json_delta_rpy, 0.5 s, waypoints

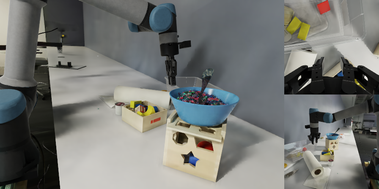R 595 17 162, 9 -19 -98, -41 -90 13, 36. Camera 126 -626 350, 43 85 -31, 90 -44 5

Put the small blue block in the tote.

{"arm": {"position": {"x": -143.7, "y": 29.0, "z": -52.7}, "rotation": {"roll": -4.2, "pitch": -13.8, "yaw": -33.0}}}
